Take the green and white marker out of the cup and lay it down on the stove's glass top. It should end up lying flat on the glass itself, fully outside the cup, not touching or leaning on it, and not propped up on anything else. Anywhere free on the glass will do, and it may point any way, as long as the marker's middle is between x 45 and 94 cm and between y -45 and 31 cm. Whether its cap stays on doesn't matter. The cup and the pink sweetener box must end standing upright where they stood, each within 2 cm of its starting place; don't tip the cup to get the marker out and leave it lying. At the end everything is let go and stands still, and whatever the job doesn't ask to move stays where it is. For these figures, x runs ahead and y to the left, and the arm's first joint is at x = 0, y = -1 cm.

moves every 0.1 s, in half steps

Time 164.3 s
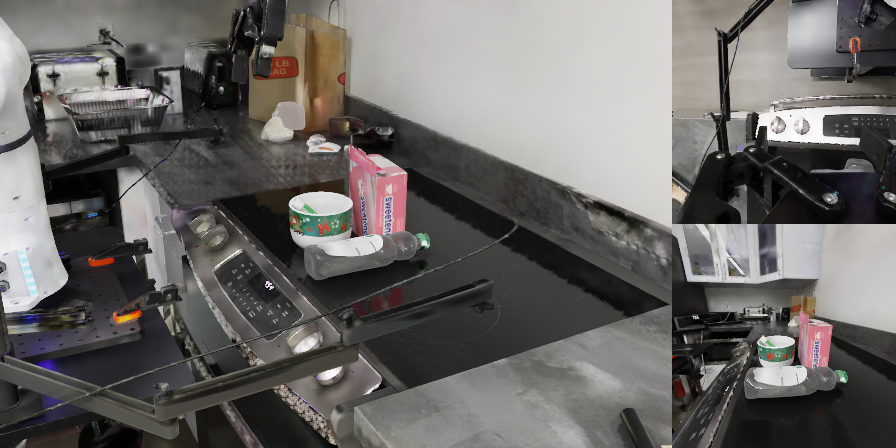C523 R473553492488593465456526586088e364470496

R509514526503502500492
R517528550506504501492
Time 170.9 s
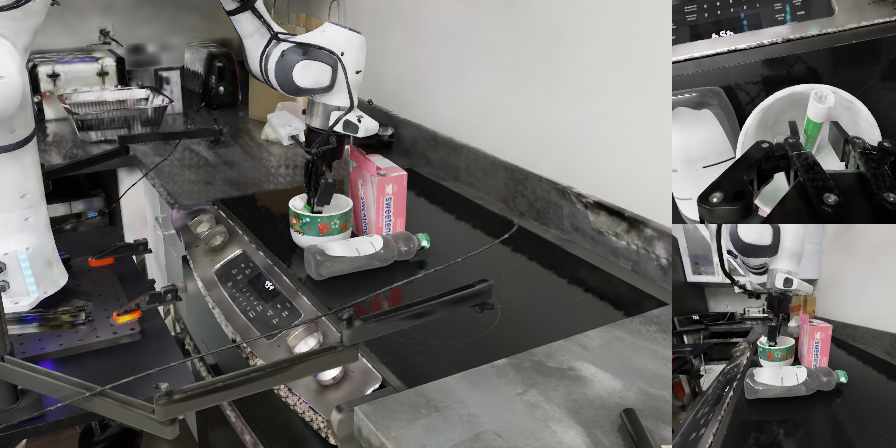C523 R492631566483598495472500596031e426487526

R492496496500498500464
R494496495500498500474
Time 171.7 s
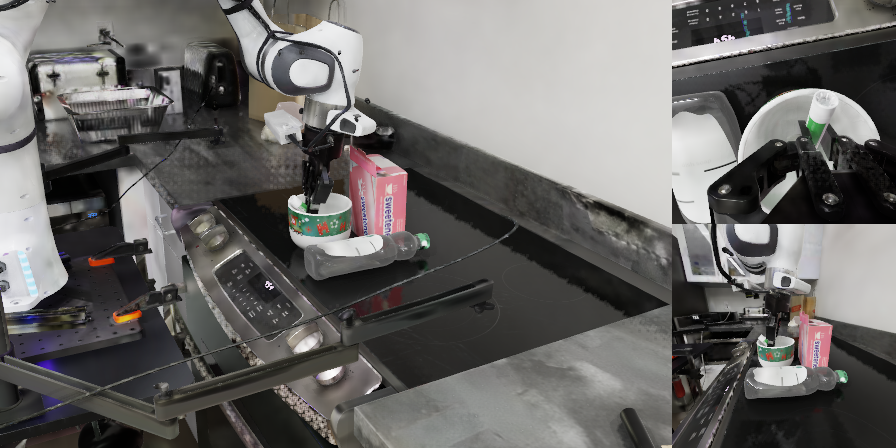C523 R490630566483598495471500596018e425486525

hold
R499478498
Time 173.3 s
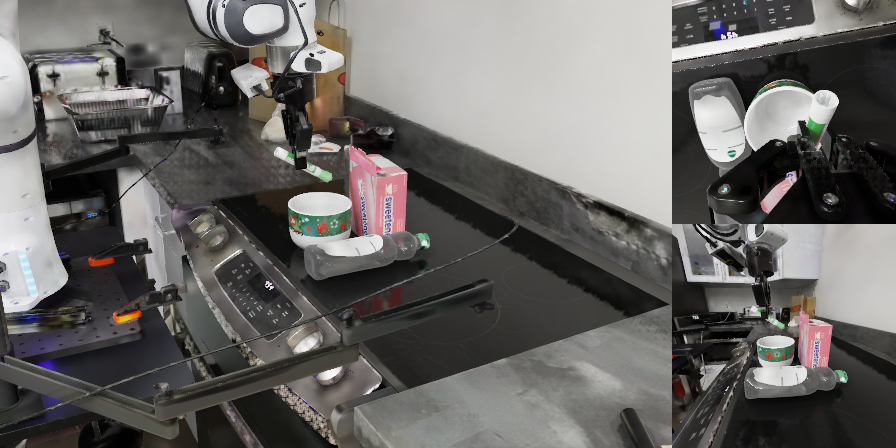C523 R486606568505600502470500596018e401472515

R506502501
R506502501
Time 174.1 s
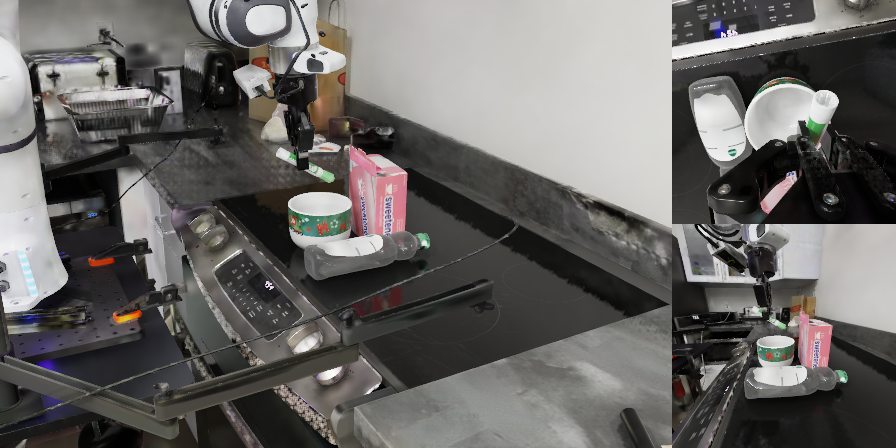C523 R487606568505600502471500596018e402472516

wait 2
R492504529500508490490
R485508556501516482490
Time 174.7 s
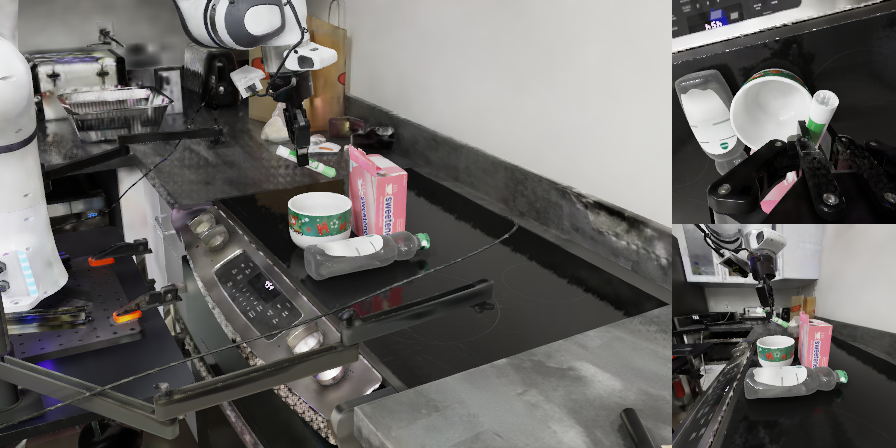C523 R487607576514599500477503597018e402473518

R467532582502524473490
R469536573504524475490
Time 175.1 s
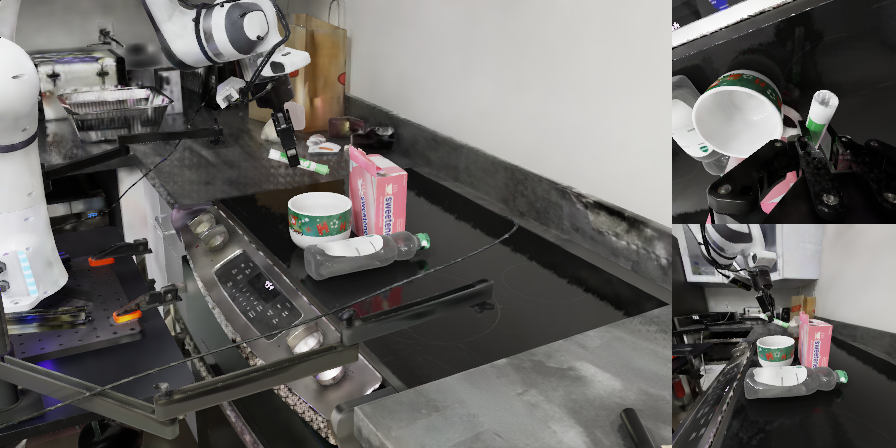C523 R482612588528596499489505599018e404475523

R483552560505526476490
R487558562504526475490
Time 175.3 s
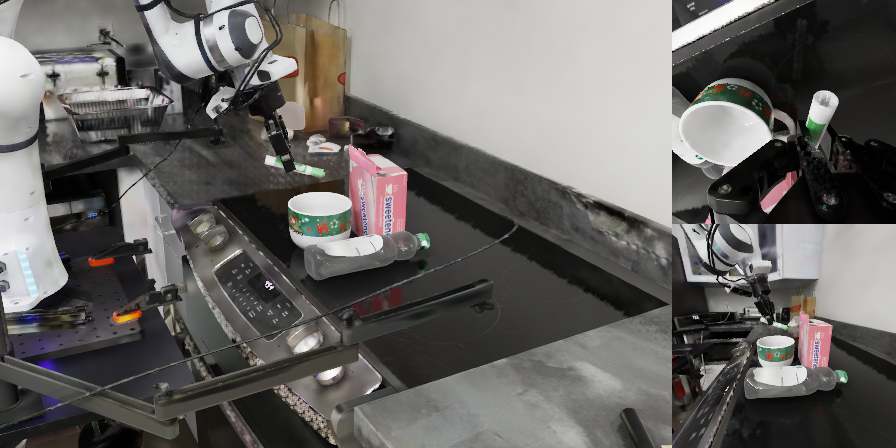C523 R480615592534594497495505600018e406476527

R492564566505526474490
R495564561504524475490
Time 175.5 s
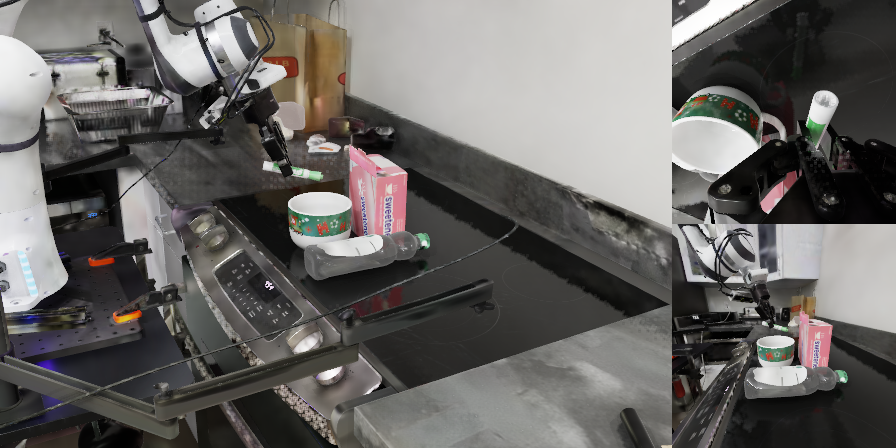C523 R479620596540592496501504600018e407479532

R496572555504526475490
R500576550502528473490
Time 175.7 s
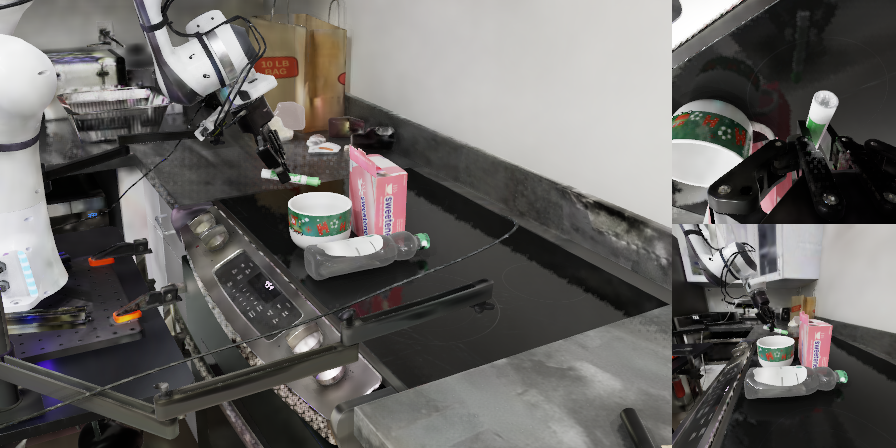C523 R478625600545589495507502600018e408482538

R501574544500526473490
R502570536500520480490
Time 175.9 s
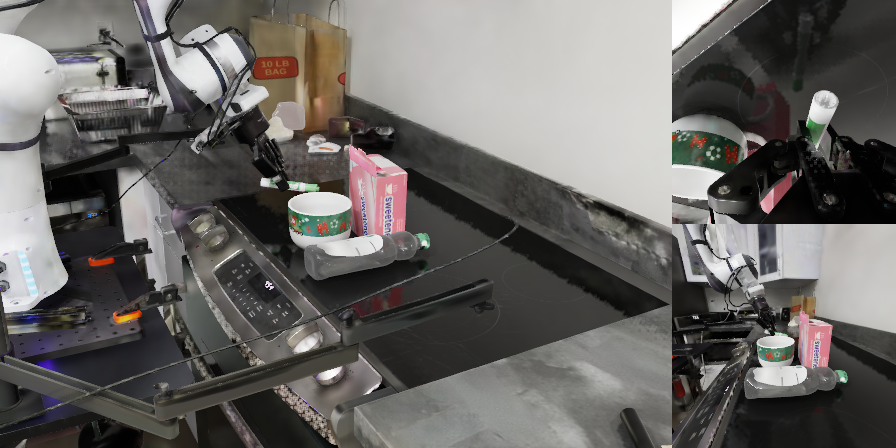C523 R477630603550586492513501599018e409486544

R505560526499514486490
R509550516500510490490
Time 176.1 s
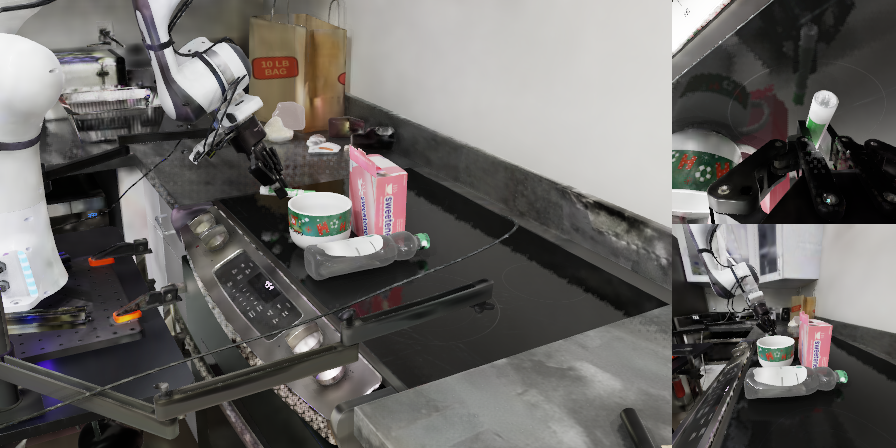C523 R476635606553584491516501599018e409490549

R510540507500508493490
R508532504501506494490
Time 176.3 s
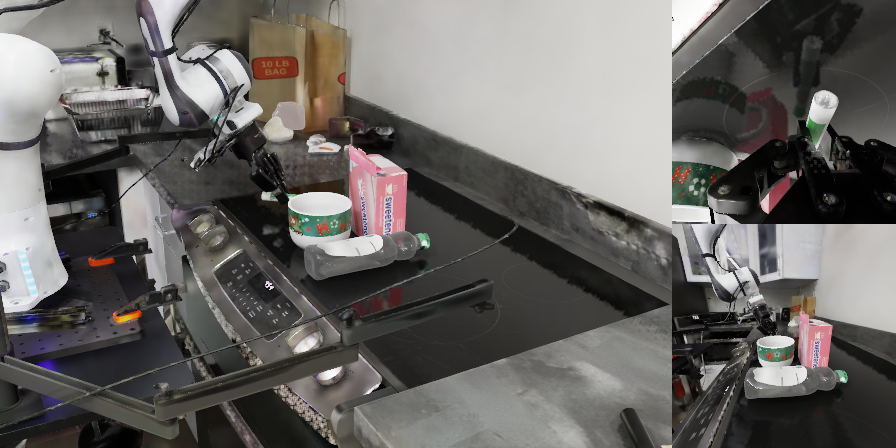C523 R477637606554584490517500598018e410491551

R505526504499504496490
R502522503
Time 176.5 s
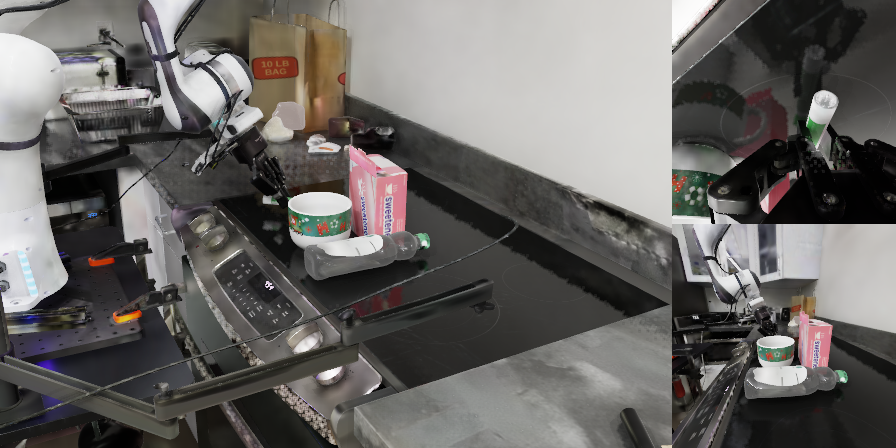C523 R477640607555583490518500598018e410493553

R501520504499504496490
R500518503
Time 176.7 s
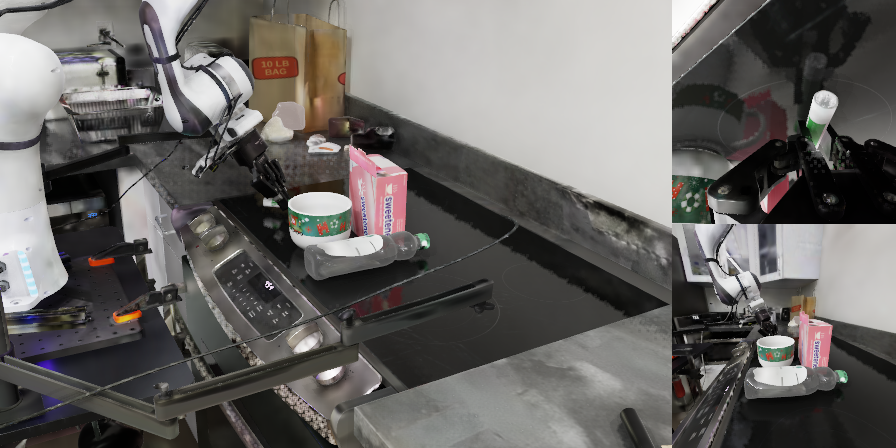C523 R478641607555583490519500598018e411495554

R500518503
R498512501
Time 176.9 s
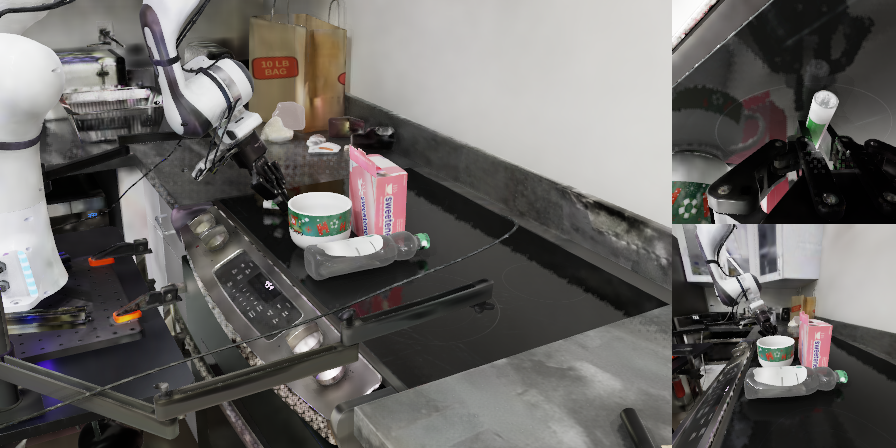C523 R477642607555583490519500598018e411495555

R499508498
R500504497
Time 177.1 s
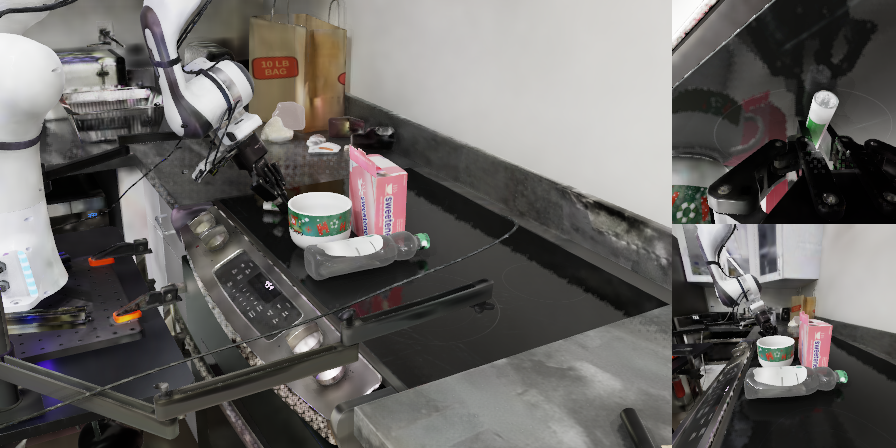C523 R477643608555583489519500598018e411496555

hold
hold
R498500497
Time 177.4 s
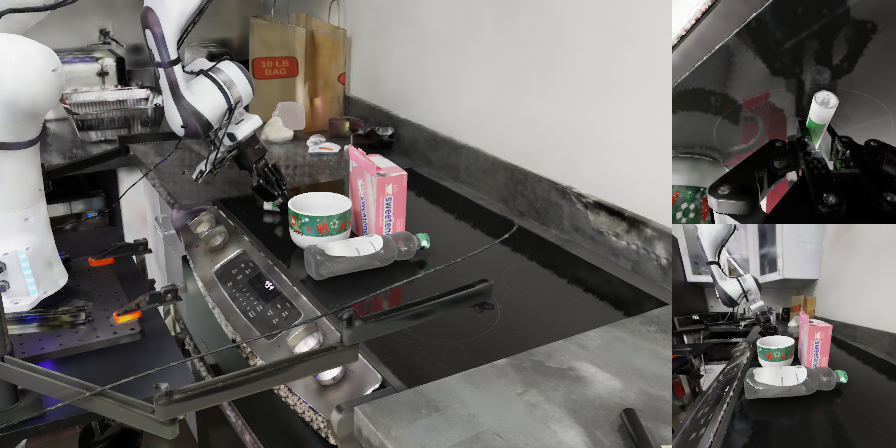C523 R478643608556582489519500598018e411496555

R498500497
hold
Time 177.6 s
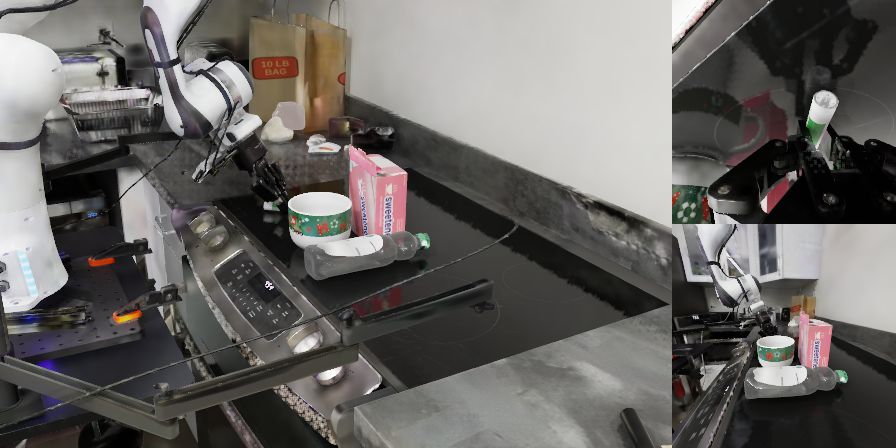C523 R478643608556582489520500598018e411496555

hold
hold
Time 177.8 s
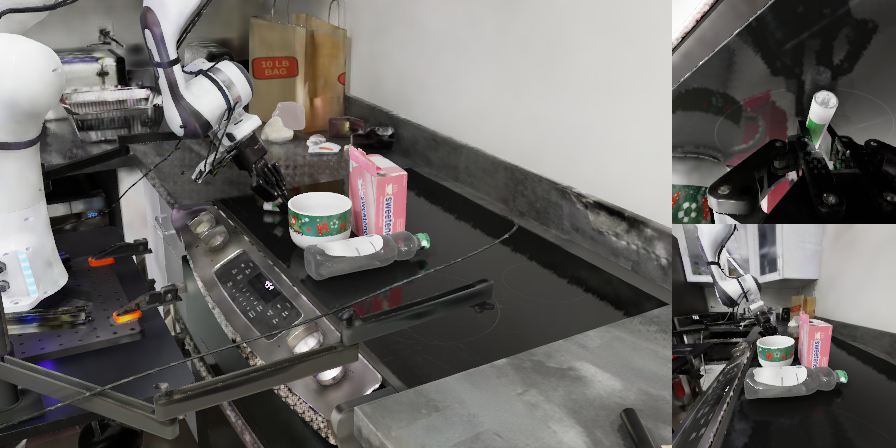C523 R478643607556582489520500598018e411496556

R499500498500500500527
R499498498500500500527
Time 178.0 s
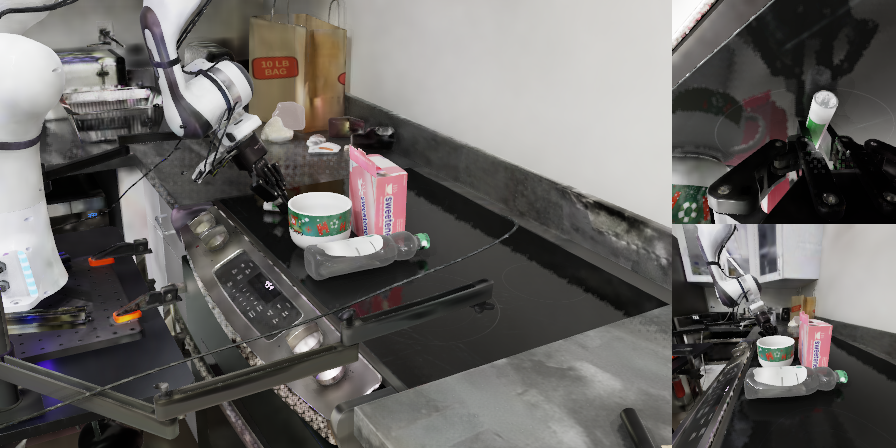C523 R478643607556582489520500598022e411496556

R499496498500500500530
R497494500500500500522
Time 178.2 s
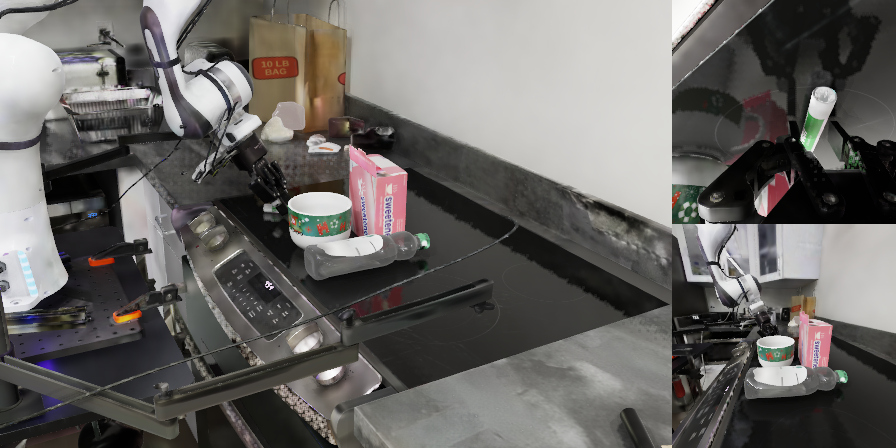C523 R478643607556582489520500598039e411496556

R497468500500500500520
R497444500500500500511
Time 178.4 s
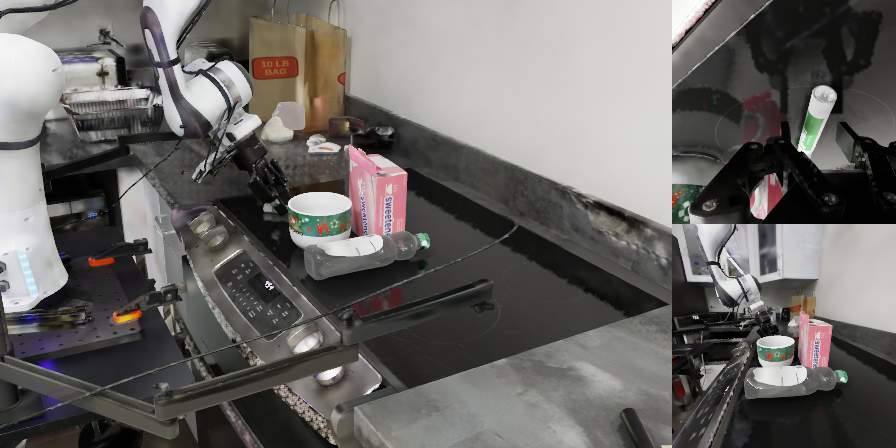C523 R478643608557582489520500598053e410496555

R497402500500500500522
R492366496500500503516
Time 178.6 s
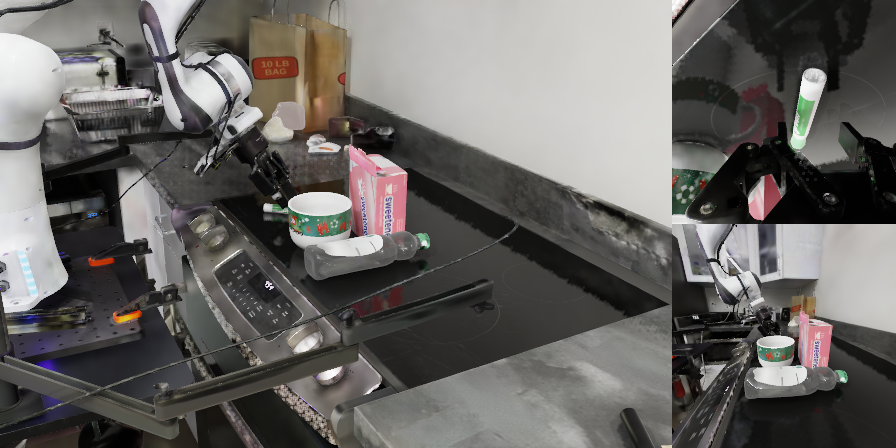C523 R479637609558581489520499598058e409493553

R486344488498500504533
R481334482499500506527
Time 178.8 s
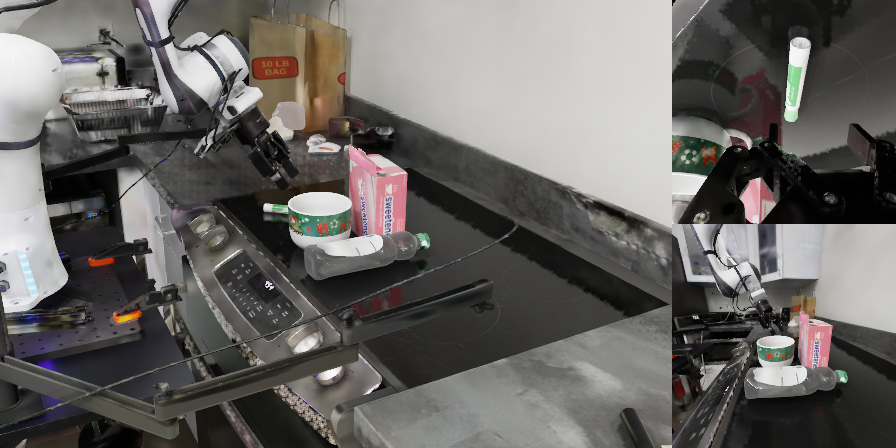C523 R480627611558581489521498598074e407488548

R479378476498500507518
R480426473498498507509
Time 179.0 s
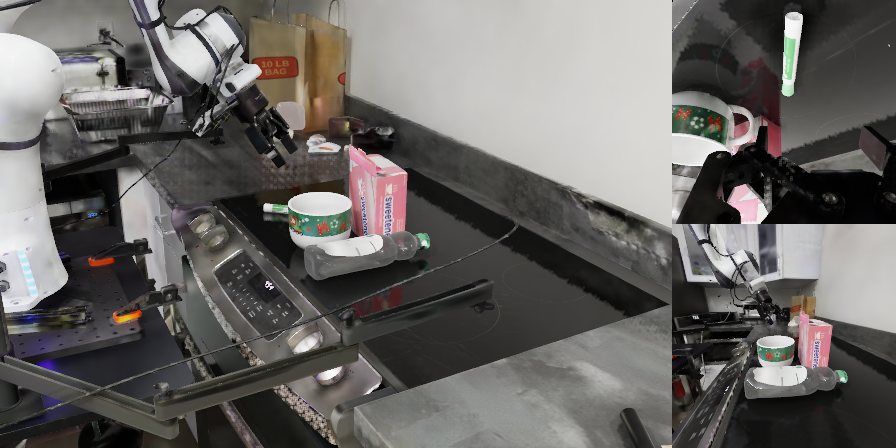C523 R480616611559580489521498598088e404483543

R480470473498498507500
R482494476496500508500
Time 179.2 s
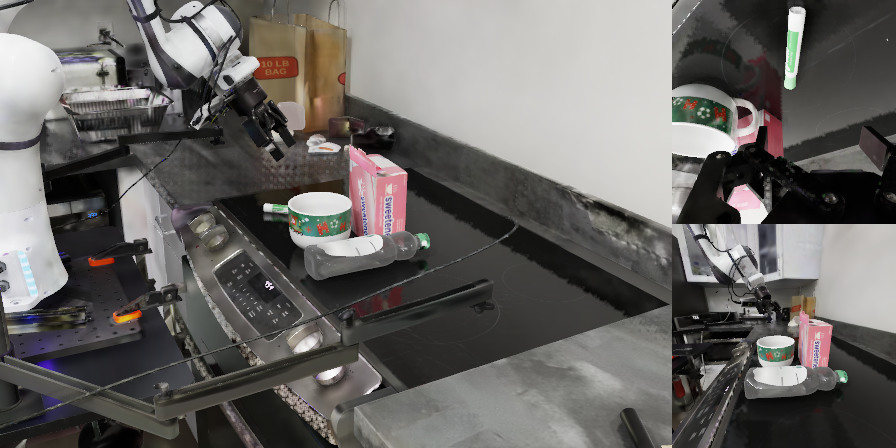C523 R479614609559580489520498598088e403481541

R486502481496500508500
R489498486498500507500
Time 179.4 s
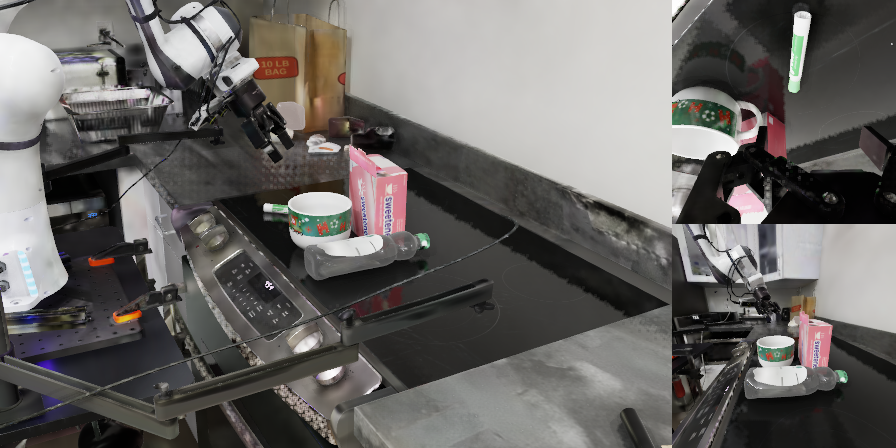C523 R478615608557581489521499598088e403481540

R493494490
R495492494
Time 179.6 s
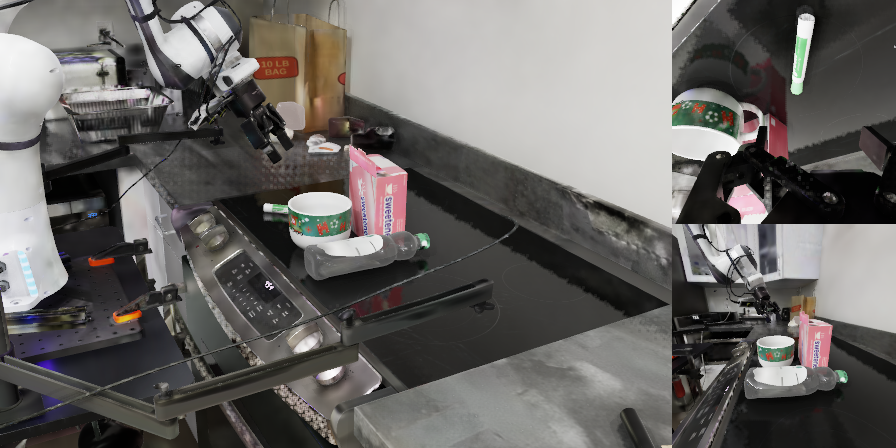C523 R478615608556582488521500598088e403481540

R496492495
R496496498
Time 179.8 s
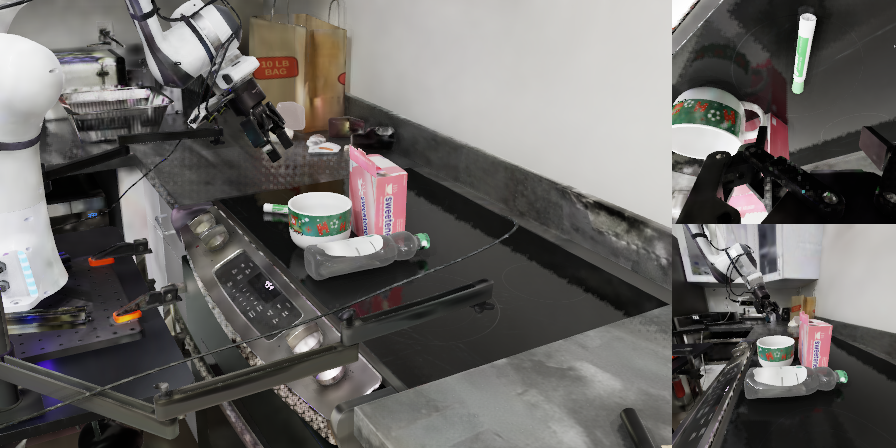C523 R477614607556582488520500598088e403481539

hold
hold
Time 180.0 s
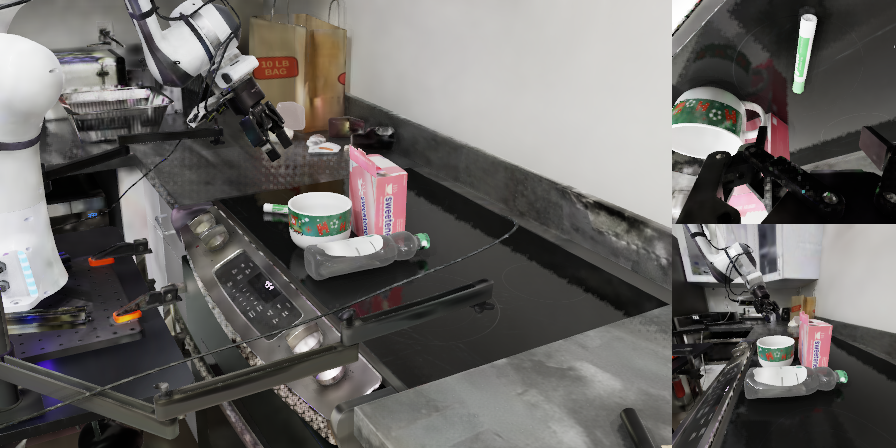C523 R477614607556582488520500598088e403480539

hold
hold
